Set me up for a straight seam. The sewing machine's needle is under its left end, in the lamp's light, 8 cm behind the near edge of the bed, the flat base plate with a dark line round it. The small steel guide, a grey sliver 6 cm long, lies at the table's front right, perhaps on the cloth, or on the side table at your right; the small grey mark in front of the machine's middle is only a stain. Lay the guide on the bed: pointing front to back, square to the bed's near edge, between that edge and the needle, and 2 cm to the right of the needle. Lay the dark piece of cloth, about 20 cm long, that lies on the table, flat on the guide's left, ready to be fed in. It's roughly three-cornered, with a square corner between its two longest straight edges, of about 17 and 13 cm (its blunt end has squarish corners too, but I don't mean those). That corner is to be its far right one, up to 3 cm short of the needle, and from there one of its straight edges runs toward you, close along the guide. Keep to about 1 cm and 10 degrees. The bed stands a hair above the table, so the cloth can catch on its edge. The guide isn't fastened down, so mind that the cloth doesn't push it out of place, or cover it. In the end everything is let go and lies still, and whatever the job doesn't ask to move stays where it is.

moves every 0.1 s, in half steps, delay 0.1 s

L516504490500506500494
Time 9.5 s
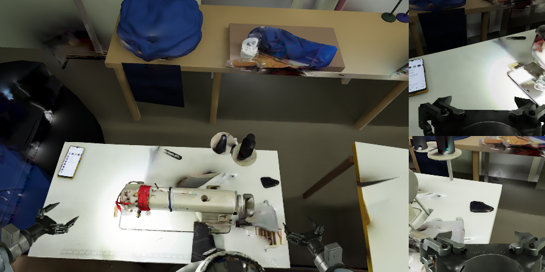C561 R597772311481559579597501523103e591725163 L374774319543558569586498449104e399728197

L533508483500512500494
L560514466499524502485e491464477
L580520455499530502488e486450470
L597526446496536502478
L610526443496538502483
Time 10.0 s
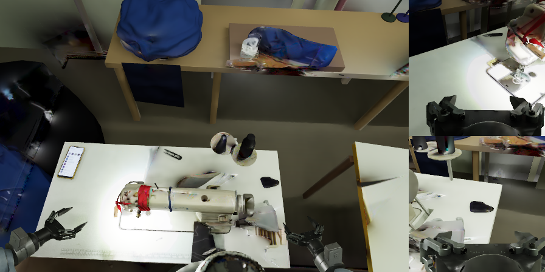C561 R597772311481559579597501523103e591725163 L390777311555559559573499432085e398722192

L616524446497536503475e495454472
L619522446497534503483e490442471
L622522445497532503476
L622520451499530504484
L624518455497526503476e497460482
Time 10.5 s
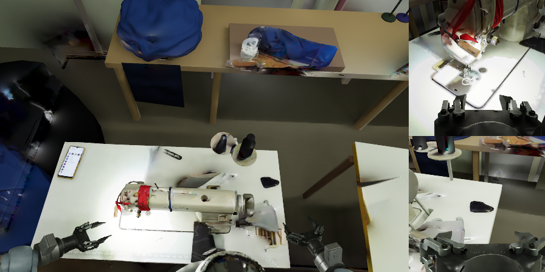C561 R597772311481559579597501523103e591725163 L418783298568562540551500414049e398714187

L626514459499524502484e492454485
L627514458497522503489
L627514460499518504500
L630510466500514503500
L632510467499512502500
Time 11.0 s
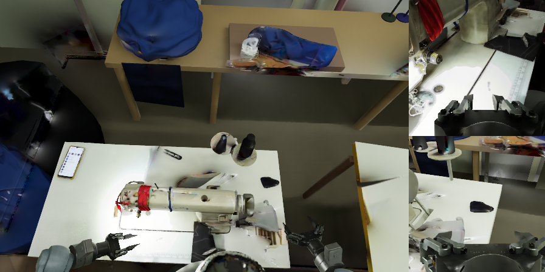C561 R597772311481559579597501523103e591725163 L448787289570565528537501407033e398709184

L632508470497510503500
L632506473499508504500
L633502478500506503500
L633500481500504503500
L632500483500502503500
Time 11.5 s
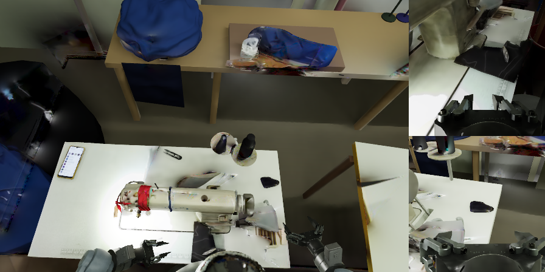C561 R597772311481559579597501523103e591725163 L479791283568570524533500405033e399713185

L633498484499500502500
L618498487
L604496491502500501500
L572498495
L552492497
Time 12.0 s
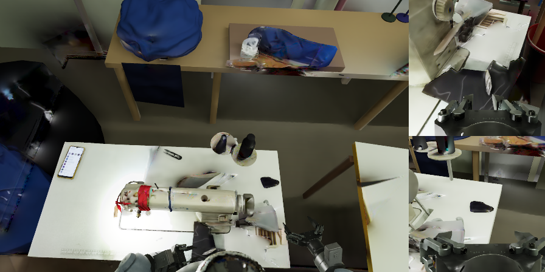C561 R597772311481559579597501523103e591725163 L505792279566572523533500406033e401724190

L523498501
L510496501e514512496
Le511508493
hold
hold
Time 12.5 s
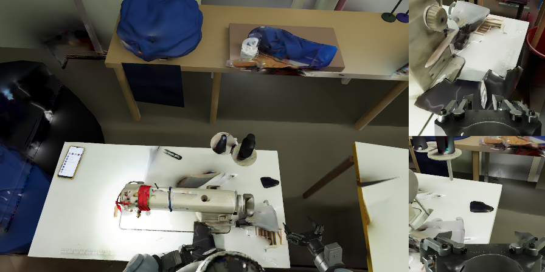C561 R597772311481559579597501523103e591725163 L508792280566571524533501406033e404729190

hold
L503510500499498502500
L506522500
L510526501500498500500
L509526502e524514486
L508522499e524514486
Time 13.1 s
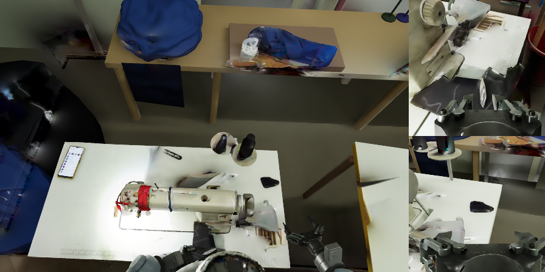C561 R597772311481559579597501523103e591725163 L509796280565572524534501406033e406730190

L508518499
L504510501500498500467
L503504503500498500467
L502502501500500500478
L500502500500500500490
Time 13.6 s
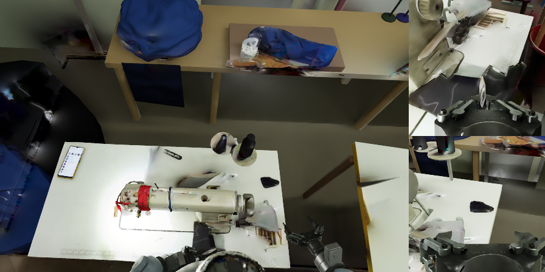C561 R597772311481559579597501523103e591725163 L511798279565572525535501406011e409732188

L500500500500500500490
L500500500500500500490
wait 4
L493484505
L488470511500498500490
L454472524500484500490
L426482529500474500490e524456440
L397496536500464500490e542448425
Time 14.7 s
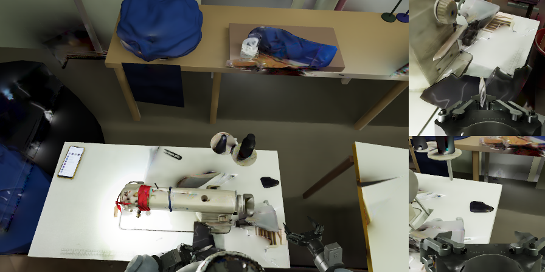C561 R597772311481559579597501523103e591725163 L502794284562572531544501410011e411728183

L386500540500460500490
L376508542499456502490
L376508542499454502490
L377508541499450502490
L377508541499446502490
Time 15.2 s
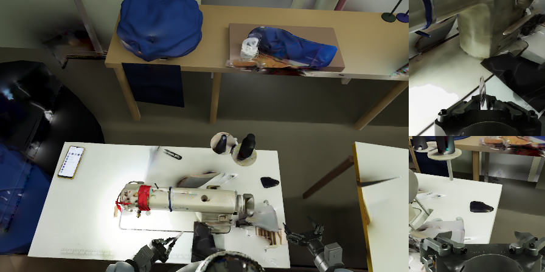C561 R597772311481559579597501523103e591725163 L473794295546572553575500434011e425721169

L384508539500444500490
L391506537500444500490
L402504536500444500490
L408502538502446501490e541528503
L428502533502456501490e512524510
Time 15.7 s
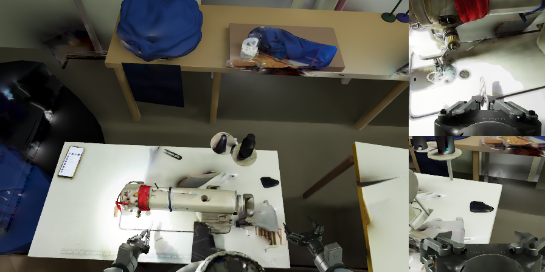C561 R597772311481559579597501523103e591725163 L445796305514572568598500480011e443726165

L445506525500468500490
L471514525501480498490
L485524527501490498490e474524522
L497524519e450506516
L499520507
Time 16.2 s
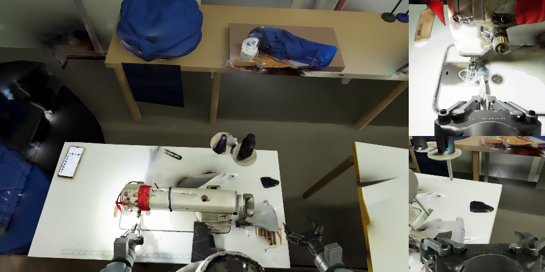C561 R597772311481559579597501523103e591725163 L437800310503572570600500496011e443731168

L502510501
L502504501e485496503
Le485496503
hold
hold
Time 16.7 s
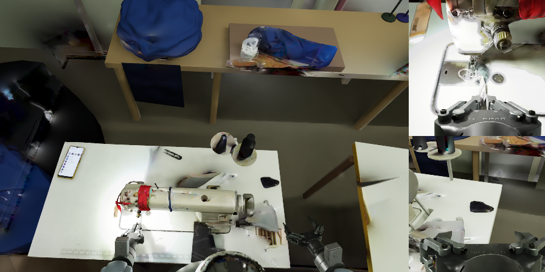C561 R597772311481559579597501523103e591725163 L438801311503572570600500496011e439731169

hold
L500500500500500500518
L500500500500500500518
L500500500500500500515
L500500500500500500505
hold
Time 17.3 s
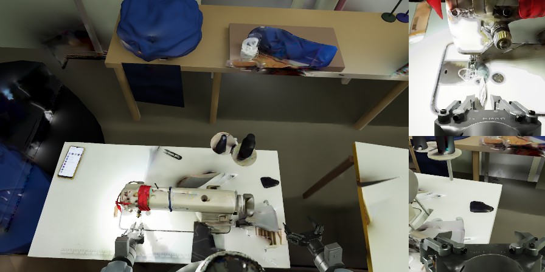C561 R597772311481559579597501523103e591725163 L438801311503572570600500496027e438729168

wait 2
L501484490500502500500
L504468480
L523460470502520501500e434422479
L545460462502536501500e404398484
L559478455499550502509
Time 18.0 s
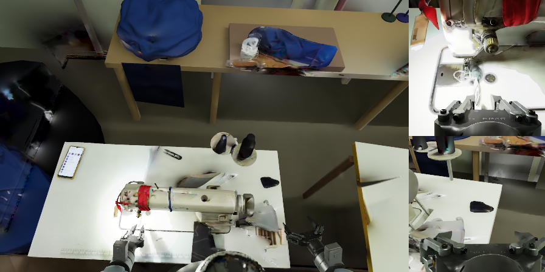C561 R597772311481559579597501523103e591725163 L442795305512571569598501483027e429719167

L570490460501556498509
L566496462502558501512
L564500457499558502507
L569498461500558500510
L572500461502558501507
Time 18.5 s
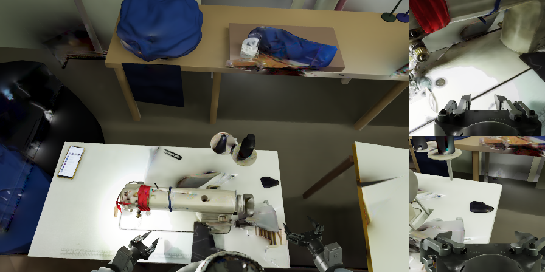C561 R597772311481559579597501523103e591725163 L461792295546570554577500436042e406704175

L579500462500558503509
L586500463497558503506
L595498467497558503512
L601498470499558504510
L608498471500558506519
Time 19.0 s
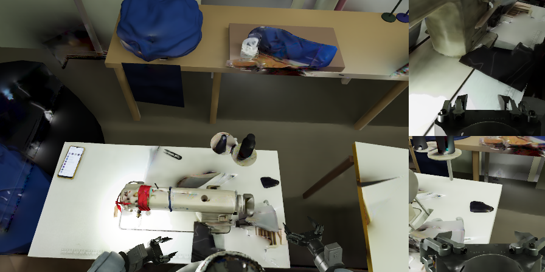C561 R597772311481559579597501523103e591725163 L484793285564573523535500406057e389708199

L612500472499558507514
L620500472501558508521
L626500478504560511515
L623498483505554509518e583664632
L613496490505546507512e592636630
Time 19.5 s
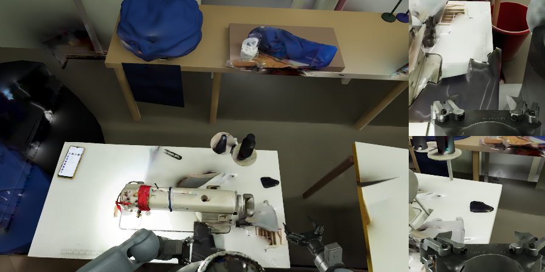C561 R597772311481559579597501523103e591725163 L512795276561579491486499401085e389731231

L579498496503532505510
L547502500503520505506
L522502502503508503500
L510498501
hold
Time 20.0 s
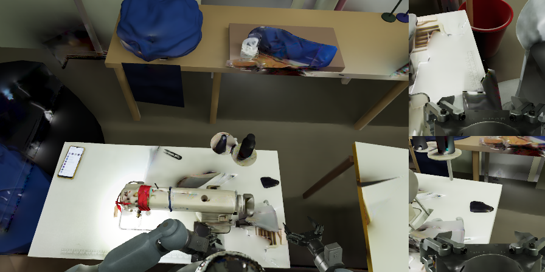C561 R597772311481559579597501523103e591725163 L523795275556581483470500405095e402748246

hold
hold
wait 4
L504510498498502499495
L508520496498502499495
L508526496499500502493
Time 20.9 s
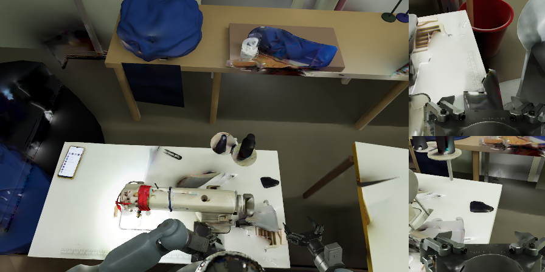C561 R597772311481559579597501523103e591725163 L524797275557580482470501405092e403749245

L507526495499500502495
L505522497500500500494e514512480
L503522500e514512478
L503512497498500499490
L499506502499500502490
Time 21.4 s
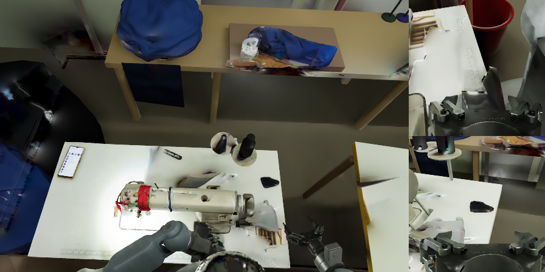C561 R597772311481559579597501523103e591725163 L525802274557581482470501405083e405751243

L500502500499500502490
L500502500500500500490
L500502500500500500490
L500502500500500500490
L497502500500500500490
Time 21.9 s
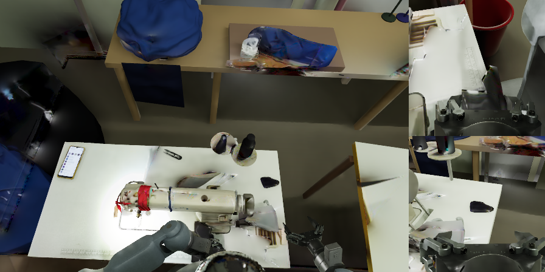C561 R597772311481559579597501523103e591725163 L526802274556581482470500405071e405751243

L497502500500500500490
L497502500500498500490
L499502502502498501490
L497502500502500501495
L499502502500500500495
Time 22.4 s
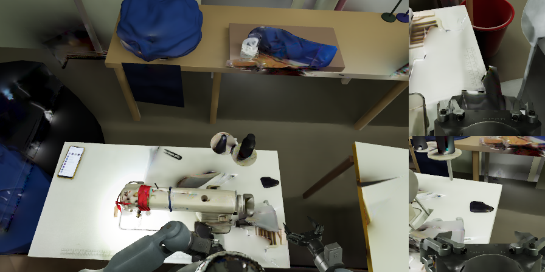C561 R597772311481559579597501523103e591725163 L526801274557581483470501405068e405751243

L499502502500500500495
L499502502499500502505
hold
hold
hold
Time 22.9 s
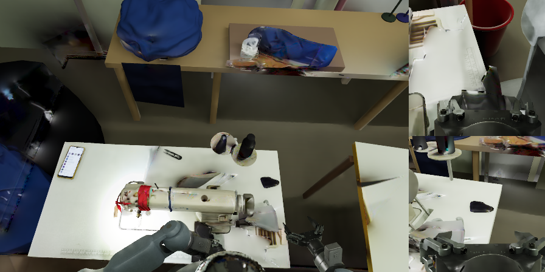C561 R597772311481559579597501523103e591725163 L526801274557581482470500405068e404750242

hold
L489498504500492500500
L479494506500486500500
L460494511500476500500
L450494513500468500500e476470407
L439494514500460500500e481462382
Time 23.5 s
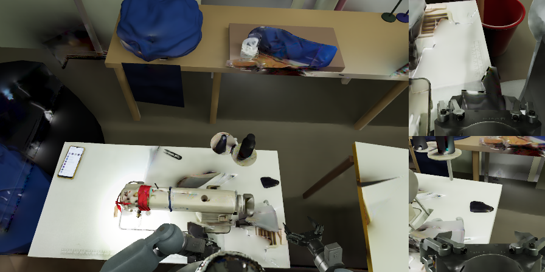C561 R597772311481559579597501523103e591725163 L518801277558581492486501401068e401746232

L436494517498456499500
L431496517498456499500
L429498519500456500500
L431498517500456500500e523454379
L429498519500454500500e545462378
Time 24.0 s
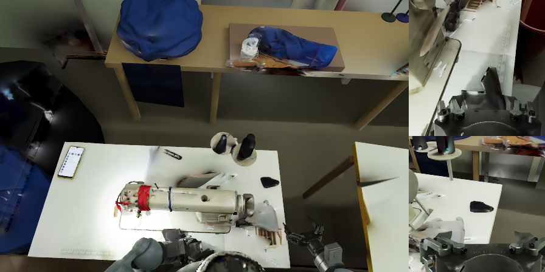C561 R597772311481559579597501523103e591725163 L501801283557581515525501403068e399734205

L438498518498458499500
L445498516498464499500
L461498512500474500500
L474498507500482500500
L488498505500492500500e528502476
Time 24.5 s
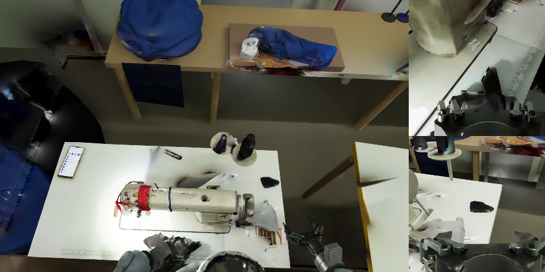C561 R597772311481559579597501523103e591725163 L489801287551581530550500414067e407728186

L495498503e519506487
hold
hold
hold
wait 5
L483498501
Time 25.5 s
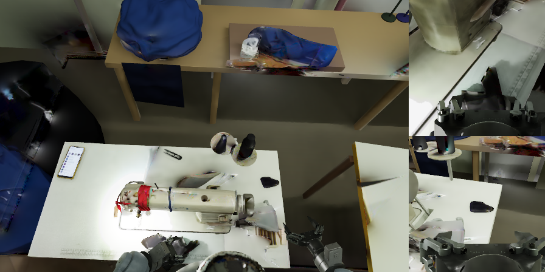C561 R597772311481559579597501523103e591725163 L488801287550581531551501414067e410727183

L466498503500496500500
L438502505499494502500
L422504505499494502500
L408508507500494503505e508472475
L408508504499494502500e509476476
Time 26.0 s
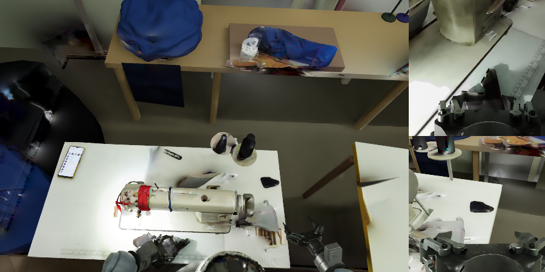C561 R597772311481559579597501523103e591725163 L474800289550580533554501416065e410723180

L408508504499492502500
L407508505497492503500
L409508502497494503500
L407508503499494502500
L408508501499494502500
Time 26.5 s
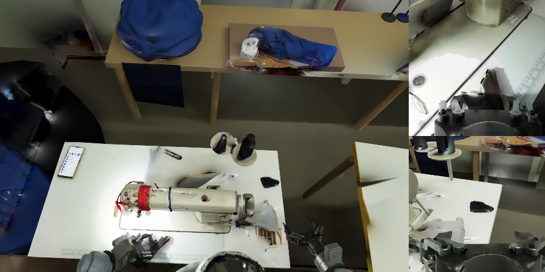C561 R597772311481559579597501523103e591725163 L453800291549580535558500419064e410718177

L407508503497494503505
L407508503497494503500
L407508503
L408508501499494502500
L407508503499494502500
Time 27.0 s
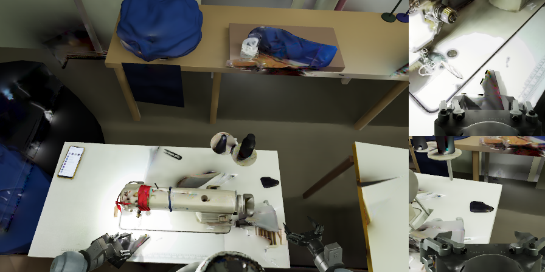C561 R597772311481559579597501523103e591725163 L431800292547580537561501421063e408717178

L408508507499490502500
L410504514499488502505
L417502522499484502500
L419502528500480500505
L429502537500474500500
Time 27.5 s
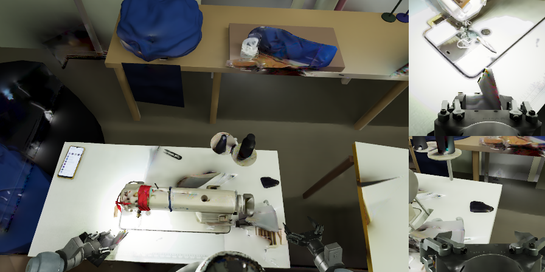C561 R597772311481559579597501523103e591725163 L410801296542581542570500429057e406718181

L433502543500468500505
L439502551502464501500
L445502553502460501505
L459502546500466500500
L469502540500474500505
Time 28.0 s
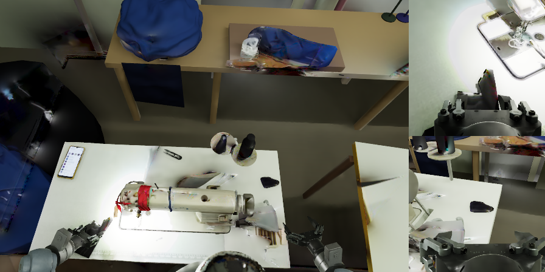C561 R597772311481559579597501523103e591725163 L395801307527581553589500454051e407725184

L478504529500482500500
L485508521500488500505
L494508510500494500500e493498505
L500506503500498500505e494492500
L501506496
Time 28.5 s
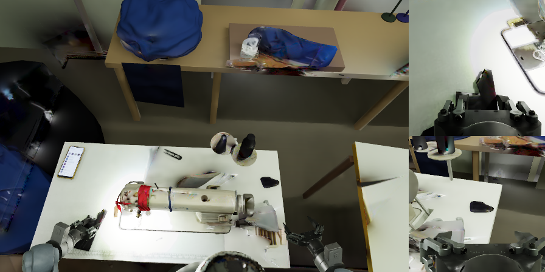C561 R597772311481559579597501523103e591725163 L392801313522580556593501463047e407728187

L501506496497500500505
L501506496
L503506497498500499505
L503506497
L500504497
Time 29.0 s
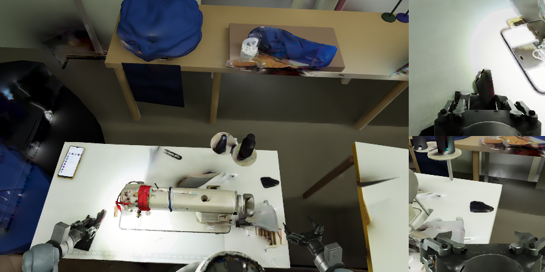C561 R597772311481559579597501523103e591725163 L392801313522580555593500463042e407728187

L500504497499500502505
L500504497
L500504497
L500504497498500499505
L500504497
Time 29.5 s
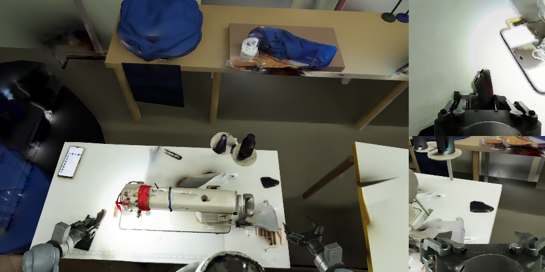C561 R597772311481559579597501523103e591725163 L392801312522580555593500463039e406728187

L500504497
L497504497499500502505
L497504497
L498504499
L498504496500498500505
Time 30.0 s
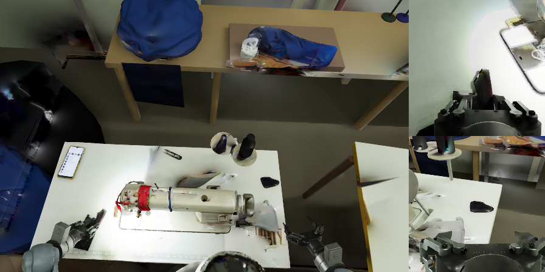C561 R597772311481559579597501523103e591725163 L392801312522580555593500463035e406728187

L497504497
L497504497
L497504497499500502505
L497504497
L497504497
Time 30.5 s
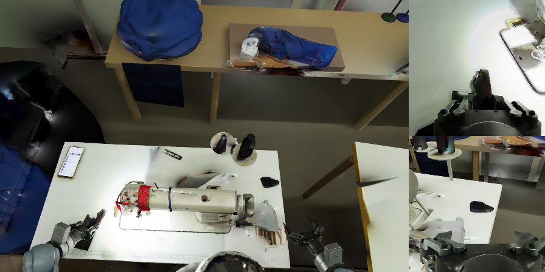C561 R597772311481559579597501523103e591725163 L392801312522580556593500463032e407728186

L497504497499500502505
L497504497
L497504497
L497504497499500502505
L498504499
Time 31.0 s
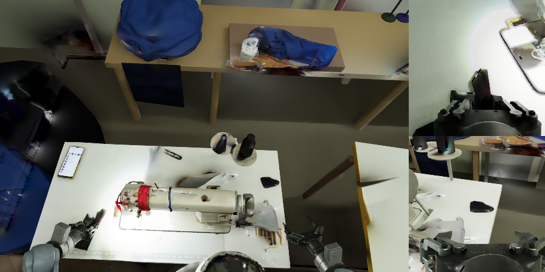C561 R597772311481559579597501523103e591725163 L392801312522580555593500463029e407728186

hold
hold
hold
L498502499500498500528
L498502499500498500528
L498502499498500499521
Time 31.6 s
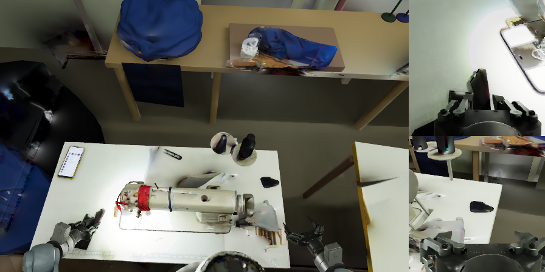C561 R597772311481559579597501523103e591725163 L392801312521580556593501463049e407728187

L498502499498500499507
L500500500
hold
hold
hold
L500482497500506500510
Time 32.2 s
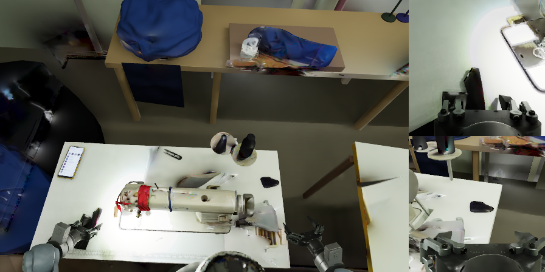C561 R597772311481559579597501523103e591725163 L392802312522581555593500463055e405726188

L495466493499512502510
L495458496493528502517
L503458503486540501512
L502466507479548506514e399414577
L505476507475552508508e402408595
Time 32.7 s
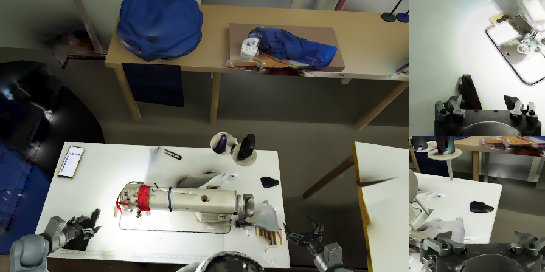C561 R597772311481559579597501523103e591725163 L392794311533586539580496440076e393715197

L509484508475554511509
L510490506477554512506
L509492505480556512508
L506492505484556513505e460422607
L502496504488558514506e472432596
